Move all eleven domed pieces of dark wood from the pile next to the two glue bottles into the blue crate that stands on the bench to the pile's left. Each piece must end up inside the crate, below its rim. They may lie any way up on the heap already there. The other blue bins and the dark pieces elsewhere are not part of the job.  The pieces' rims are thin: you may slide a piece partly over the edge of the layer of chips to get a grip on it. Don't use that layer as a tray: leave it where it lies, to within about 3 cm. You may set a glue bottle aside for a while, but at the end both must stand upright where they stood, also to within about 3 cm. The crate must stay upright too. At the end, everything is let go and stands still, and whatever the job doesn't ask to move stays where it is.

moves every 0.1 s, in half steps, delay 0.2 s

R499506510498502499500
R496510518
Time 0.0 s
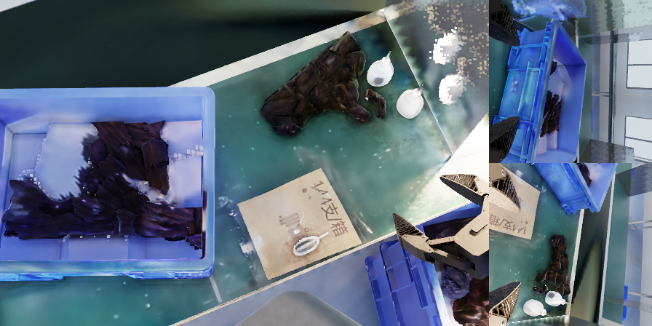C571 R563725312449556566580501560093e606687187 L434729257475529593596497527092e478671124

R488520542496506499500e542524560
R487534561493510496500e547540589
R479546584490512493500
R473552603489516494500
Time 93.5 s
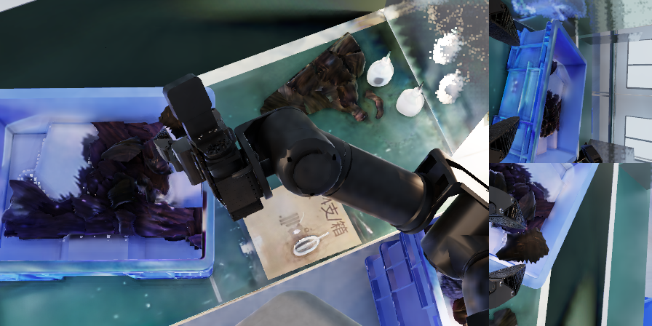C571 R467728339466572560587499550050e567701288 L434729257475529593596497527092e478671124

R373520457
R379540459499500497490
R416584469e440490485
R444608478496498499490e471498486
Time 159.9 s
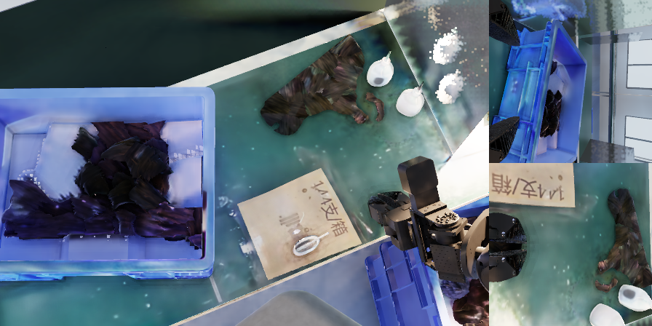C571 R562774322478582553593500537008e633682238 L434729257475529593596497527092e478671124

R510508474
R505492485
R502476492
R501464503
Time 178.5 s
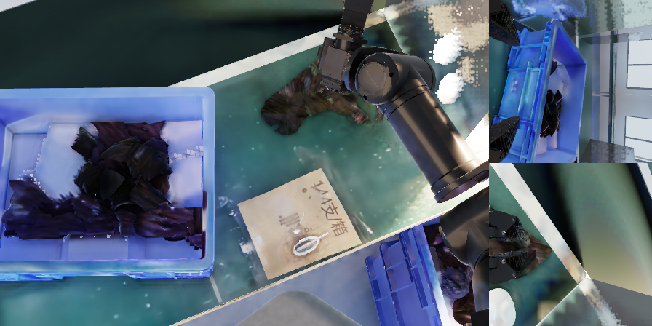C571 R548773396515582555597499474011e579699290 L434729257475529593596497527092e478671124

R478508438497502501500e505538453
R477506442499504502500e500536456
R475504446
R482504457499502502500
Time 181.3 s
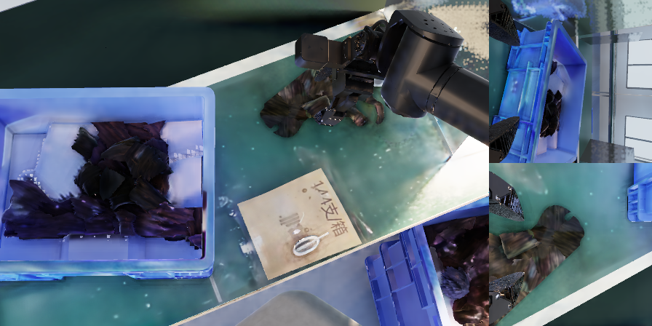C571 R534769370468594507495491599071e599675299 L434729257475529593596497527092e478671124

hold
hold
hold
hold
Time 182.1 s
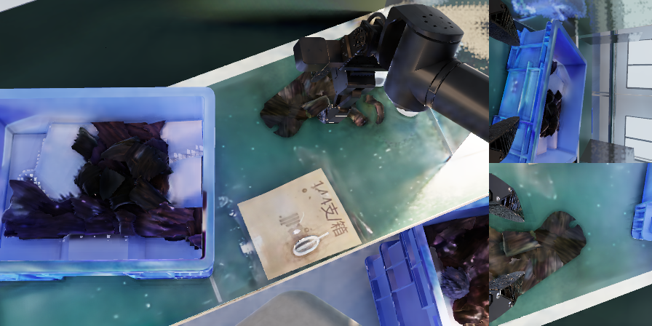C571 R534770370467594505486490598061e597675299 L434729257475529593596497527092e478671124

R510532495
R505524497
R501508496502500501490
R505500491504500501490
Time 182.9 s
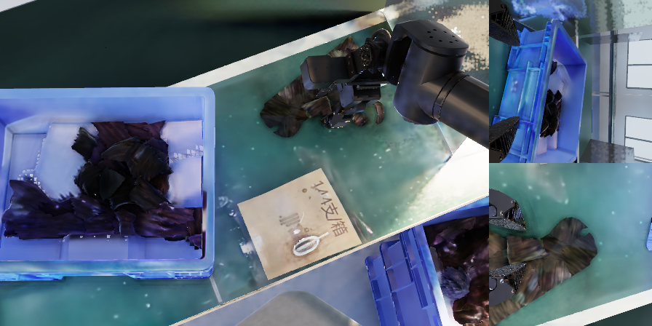C571 R537775367467594508483485597041e600676297 L434729257475529593596497527092e478671124

R501500498500502500487
R501500498500500500487
R501500498500500500487
hold
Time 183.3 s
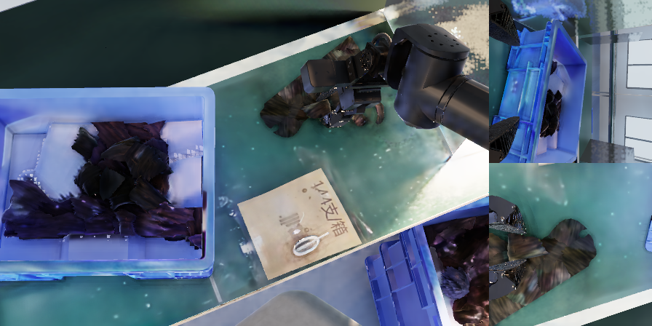C571 R537775367467594509483485597036e601676297 L434729257475529593596497527092e478671124

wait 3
R500496500
R500492500
R497474501
R497458501
R482440496500506506490
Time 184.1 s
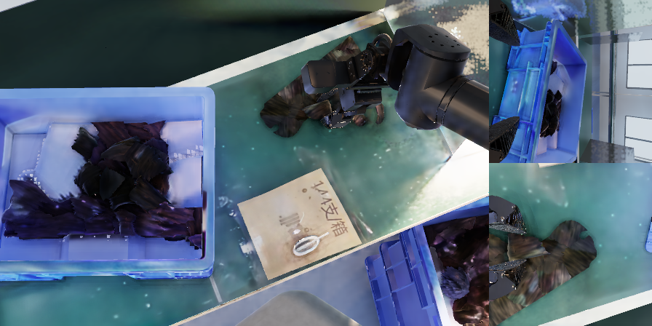C571 R537774366468594508483486598036e603675296 L434729257475529593596497527092e478671124

R470432488498512512490
R437418473499522523490
R418408461497532528490
R405406448496534532490
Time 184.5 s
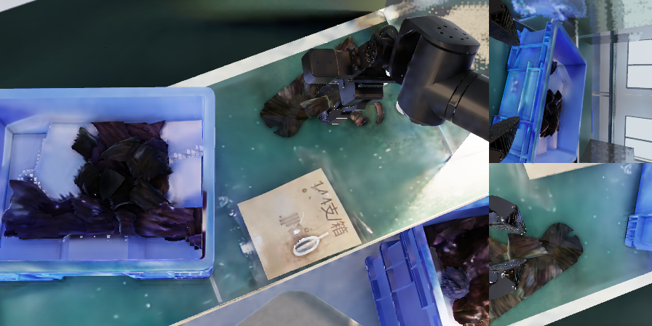C571 R532761364461592511496486599036e607672295 L434729257475529593596497527092e478671124

R407406451498536533490e517518478
R409408450496536532490e507532479
R404410446495536534490
R400422445497536530490
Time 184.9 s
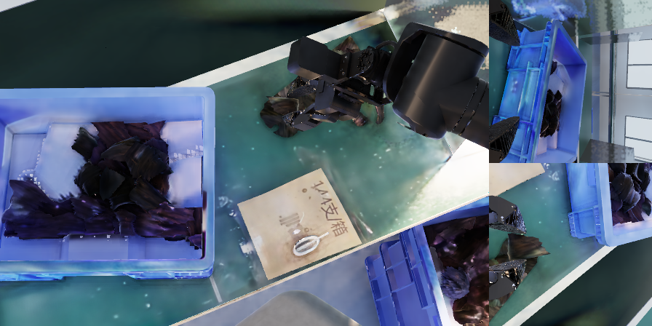C571 R513743354446582521526492596036e610674291 L434729257475529593596497527092e478671124

R397436442498534527490
R388454437499528516490
R385470434498526506490e375598502
R376480429497524503490e356590498
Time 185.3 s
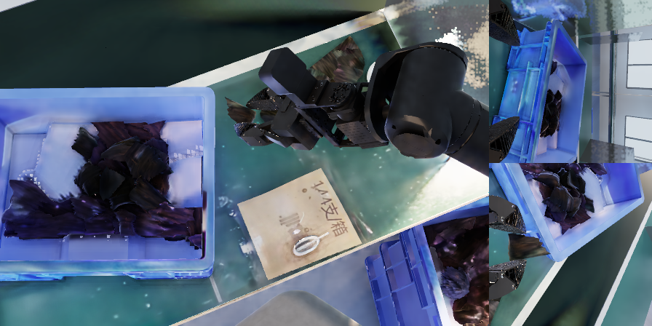C571 R494731343442573536551498586036e601687289 L434729257475529593596497527092e478671124

R373488430497524503490
R378512427496526499490
R381528426496528499490
R409568437490514493490
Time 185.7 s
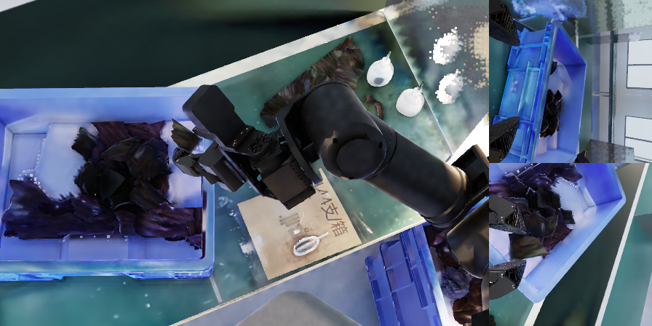C571 R470728330450573547568499574036e576701287 L434729257475529593596497527092e478671124

R436602450483500486490
R471600480486500485490
R483582488489500488490
R492556498494502494490e496490513
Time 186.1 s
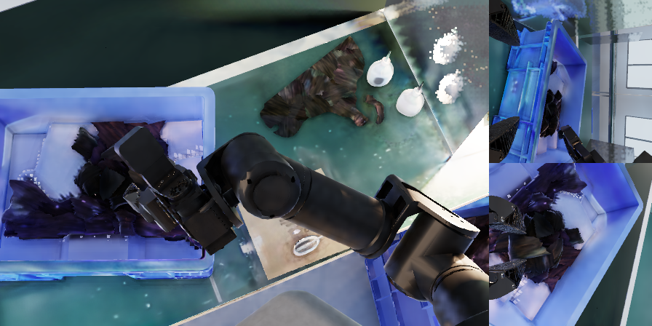C571 R456745320458580543572500570036e560707282 L434729257475529593596497527092e478671124

R494534498495500496490e503486518
R497516501499498497514
R497504501501500498514
R500500500500500500511
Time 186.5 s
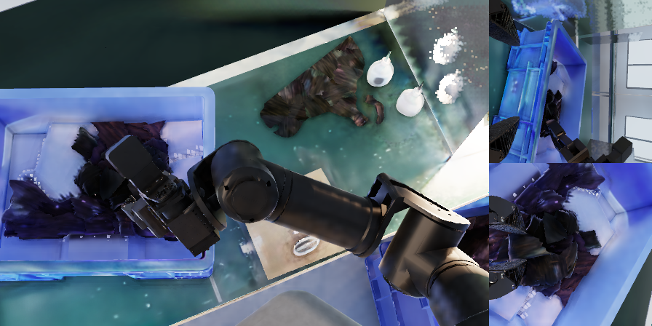C571 R455753320461583540572500570037e558706283 L434729257475529593596497527092e478671124

R497498501500500500505
hold
hold
hold
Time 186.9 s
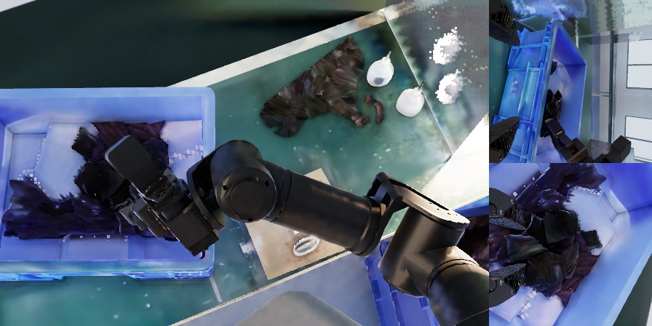C571 R455753320462583540572500569048e558706284 L434729257475529593596497527092e478671124

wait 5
R500490500502500501500
R500482500503500503500
R498456499506500506500
R501438503508500509500
R506412500511500512500e526488517
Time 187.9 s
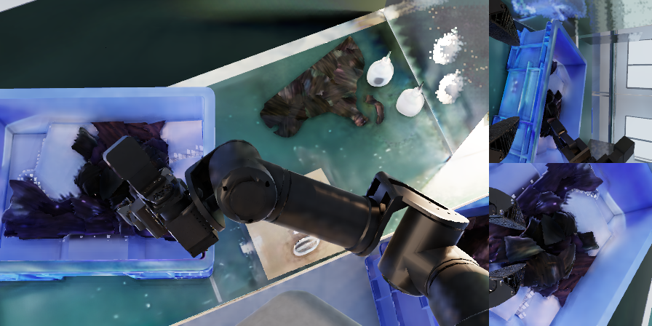C571 R455747320460581543572499569048e560705285 L434729257475529593596497527092e478671124

R515396500516500516500e534486519
R541402490518510514500
R570420478515522513500
R572454471508522509500
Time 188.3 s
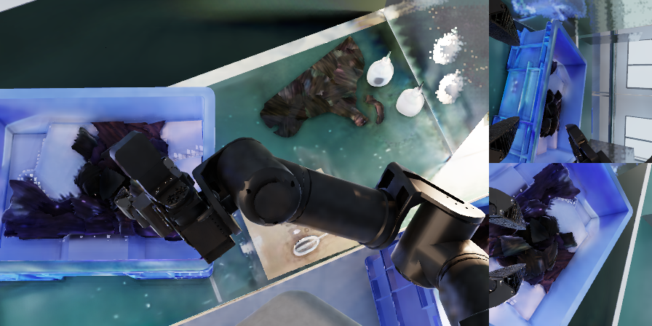C571 R459730320455573552575498567048e565705285 L434729257475529593596497527092e478671124

R567476475506520506500
R545490483504512506500e572448550
R531494489506506500500
R513496494
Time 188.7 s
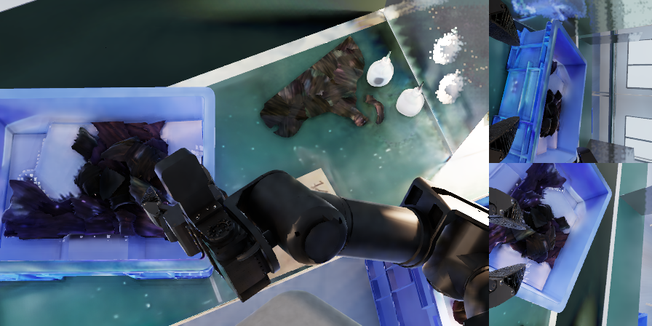C571 R472723315459568561584501555048e575704285 L434729257475529593596497527092e478671124

R504500495e507480517
hold
hold
hold
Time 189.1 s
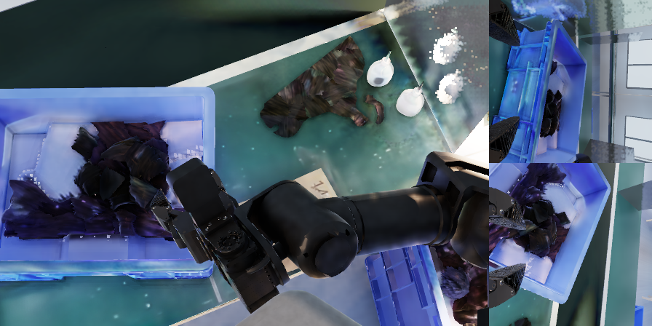C571 R473723315460567563584500554048e580697291 L434729257475529593596497527092e478671124

hold
hold
hold
hold
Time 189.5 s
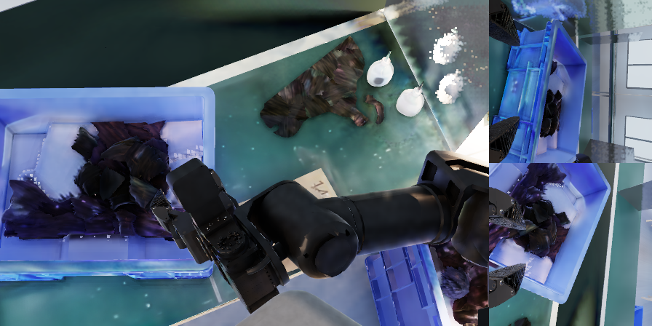C571 R474723315460567563584500554048e580696292 L434729257475529593596497527092e478671124

hold
hold
hold
hold
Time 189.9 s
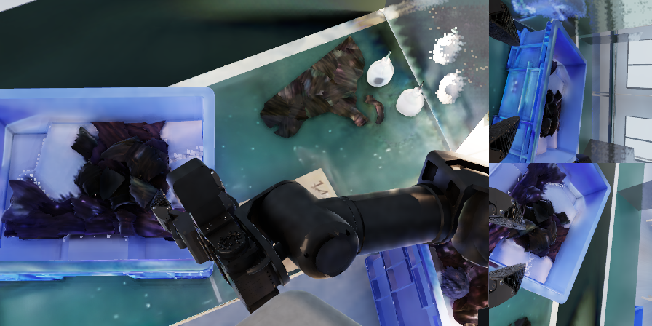C571 R474723315460567563584500554048e581696292 L434729257475529593596497527092e478671124

hold
hold
hold
hold
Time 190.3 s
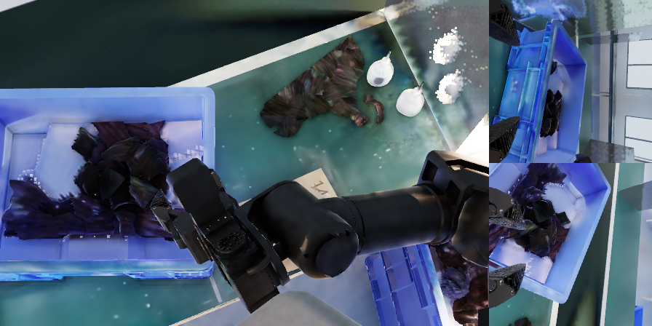C571 R474723315460567563584500554048e581696292 L434729257475529593596497527092e478671124

done
